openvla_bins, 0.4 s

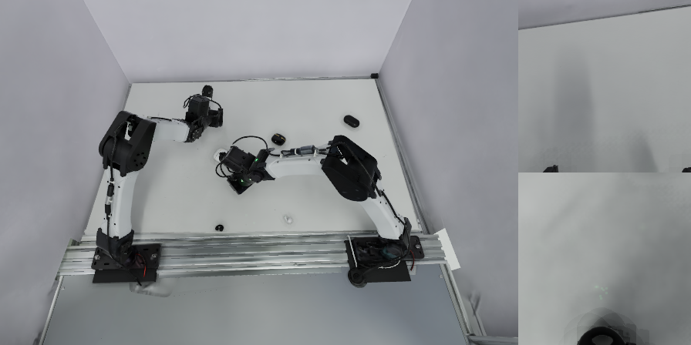R -76 35 964, -35 21 91, 70 -59 40, 26. L -188 -245 1085, 14 -48 87, 98 16 -7, 73. Camera 876, -2 -49 -87

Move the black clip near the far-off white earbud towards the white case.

125 133 134 129 128 130 57 122 125 132 128 127 126 196
